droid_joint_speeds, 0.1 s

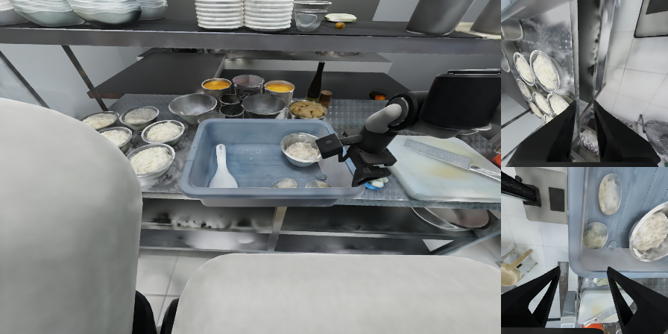R joints -77 83 -73 -144 3 45 -68, 364 -188 188, 8 1 -100, 99 10 8, 75. L joints -58 132 -82 -133 -10 -9 -20, 286 410 153, 50 0 -87, -87 0 -50, 28. Torso joints 629. Base. Camera 64 60 506, 70 0 -72, 1 -100 1

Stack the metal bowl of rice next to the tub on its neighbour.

[0.00, 0.00, 0.00, 0.00, 0.00, 0.00, 0.00, 0.16, 0.00, 0.00, 0.00, 0.00, 0.00, 0.00, 0.00, 0.69, 0.000, 0.047, -0.002, 0.00]
